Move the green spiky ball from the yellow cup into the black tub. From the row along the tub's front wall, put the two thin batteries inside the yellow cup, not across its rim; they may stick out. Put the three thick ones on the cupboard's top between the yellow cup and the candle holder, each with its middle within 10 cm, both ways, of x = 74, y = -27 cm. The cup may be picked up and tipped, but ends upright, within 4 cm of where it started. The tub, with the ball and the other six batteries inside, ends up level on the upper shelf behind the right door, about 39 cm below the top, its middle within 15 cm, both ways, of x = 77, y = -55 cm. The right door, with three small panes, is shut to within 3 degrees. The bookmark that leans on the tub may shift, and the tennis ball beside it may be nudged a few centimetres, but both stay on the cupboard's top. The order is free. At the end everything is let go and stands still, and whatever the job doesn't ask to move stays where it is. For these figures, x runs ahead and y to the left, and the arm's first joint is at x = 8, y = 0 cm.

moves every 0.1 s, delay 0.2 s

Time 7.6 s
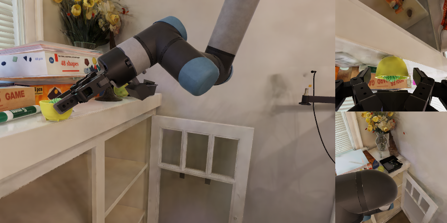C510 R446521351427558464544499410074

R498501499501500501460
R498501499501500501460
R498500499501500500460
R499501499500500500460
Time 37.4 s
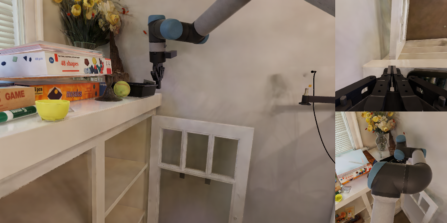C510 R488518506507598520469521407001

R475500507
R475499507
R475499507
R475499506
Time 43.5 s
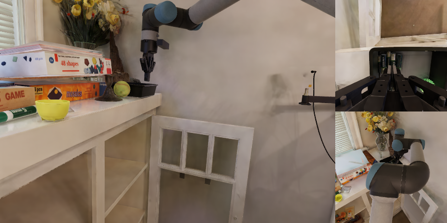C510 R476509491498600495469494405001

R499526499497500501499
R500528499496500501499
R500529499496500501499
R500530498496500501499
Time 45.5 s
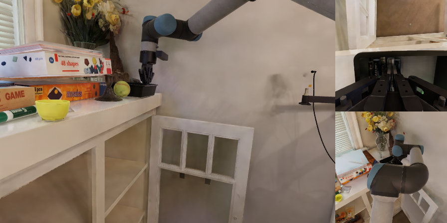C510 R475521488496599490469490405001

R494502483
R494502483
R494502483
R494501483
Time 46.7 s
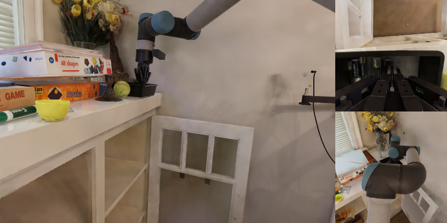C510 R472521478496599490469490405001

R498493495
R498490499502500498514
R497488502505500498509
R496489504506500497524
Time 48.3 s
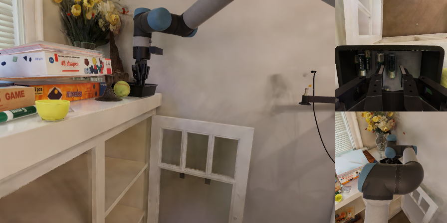C510 R471517481501600501469501405025

R499498499
hold
hold
hold
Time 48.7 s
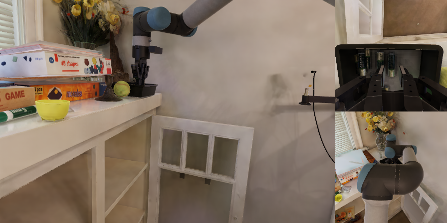C510 R471517480501600502469502405025

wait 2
R502505498
R504509496499500500500
R504513496
R504515496
R503515498
R503515500
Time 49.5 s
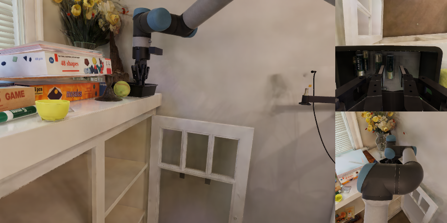C510 R471519479501600501469501405025

R502515500
R502515501
R502513501
R502512501
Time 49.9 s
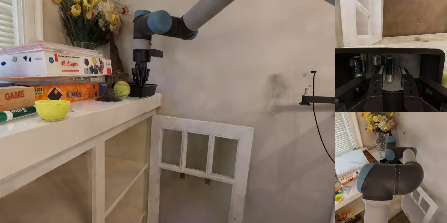C510 R471521479500600502469502405025

R502510500
R502509500
R502508500499500500475
R502507500499500500475
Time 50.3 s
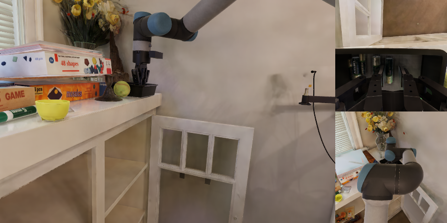C510 R471522479500600502469502405025

R502507500499500500475
R502505501
R501503500499500500485
R501503500499500499487
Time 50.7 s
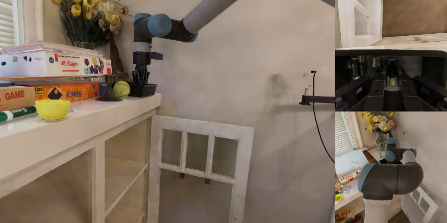C510 R471523479500600501469501405013

R501503500499500499487
R501503500500500499487
R501503500
R501503500
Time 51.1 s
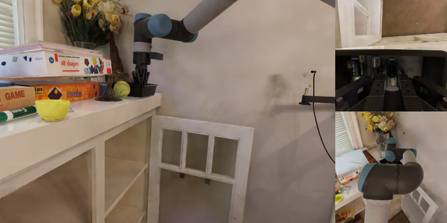C510 R471523479500600501469501405013

R501503500
R501503499
R500490499
R498478498
R497465498
R495453499
R495445497
R496440495
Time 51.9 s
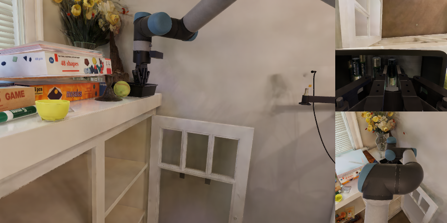C510 R472520479501600500469500405013

R509436482501498501490
R523433469501497501490
R535431458500496501490
R531446463500496501490
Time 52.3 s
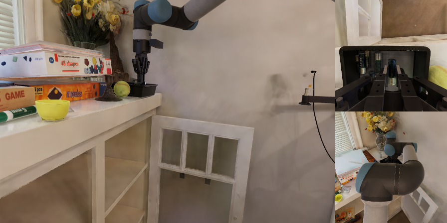C510 R473506476501600500470500405013

R536446460500496501490
R539446457500496501490
R544441452500496500490
R536452461501496500490
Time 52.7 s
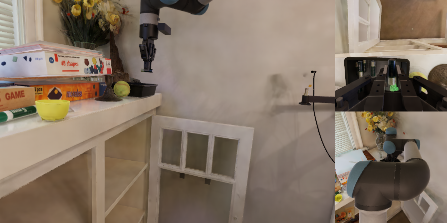C510 R481495467500600499473499404013

R526464472
R515476483
R508485491
R504489496
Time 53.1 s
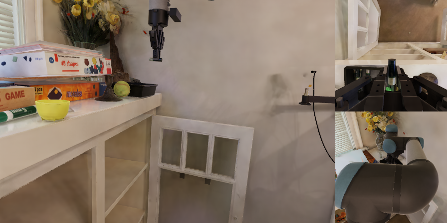C510 R489486458501600499476499403013

R502492498
R500495500
R499498501
hold
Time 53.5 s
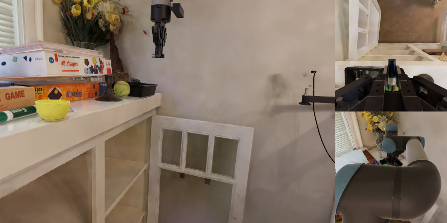C510 R490483457500600500477500403013

R499501501
R498501501
R498501501
R499502501
R499502501
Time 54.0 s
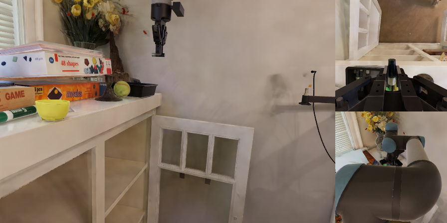C510 R490482457500600500477501403013

R499503500
R500502500
hold
hold
hold
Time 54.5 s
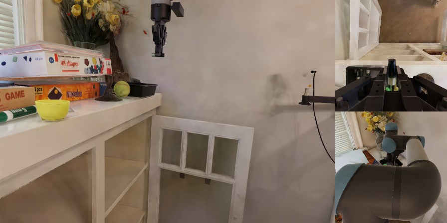C510 R490483458500600500477500403013

hold
R488508487
R459529452
R425556400
R430553406
R446542423
R438555391
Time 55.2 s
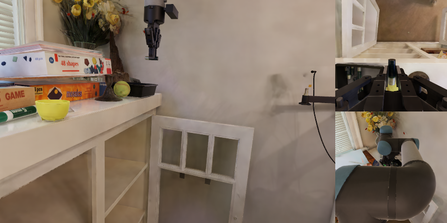C510 R479491445500600500476500403013

R454543414
R443561372
R458548397
R459555378
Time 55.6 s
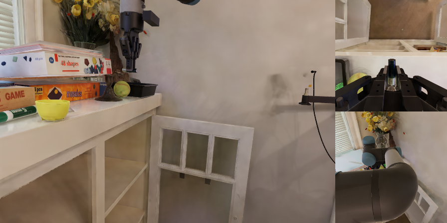C510 R464503419500600500476500403013

R472541407
R479536416
R487525443
R493516463
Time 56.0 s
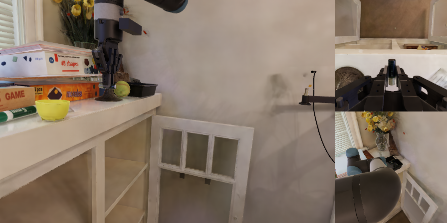C510 R456514395500600500477500403013

R497510479
R499505489
R500503494
R501502497
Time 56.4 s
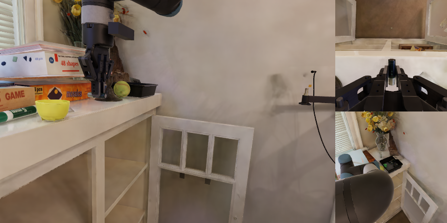C510 R455517388500600500477500403013

R501502498
hold
hold
hold
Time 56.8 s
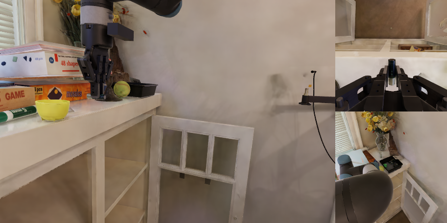C510 R455517387500600500477500403013

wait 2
R497503502
R494506502
R492509503
R490511503
R490512503
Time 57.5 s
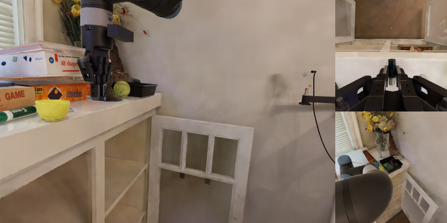C510 R455519387501600500477500403013

R490512503
R492511503
R494511502
R495507502
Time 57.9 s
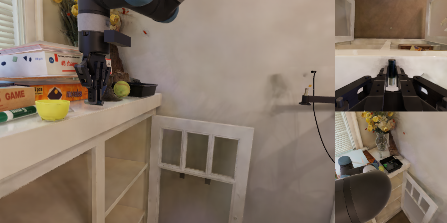C510 R453522388501600500477500403013

R496504501
R497502501
R498501500
R499501500500500500514
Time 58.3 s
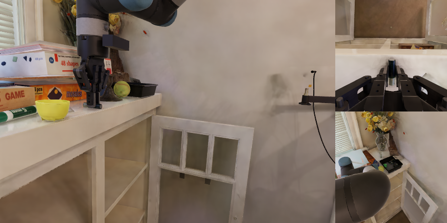C510 R452523388500600500477500403013

R499501500500500500508
R499501500500500500508
R499501500500500500508
R499501500500500500505
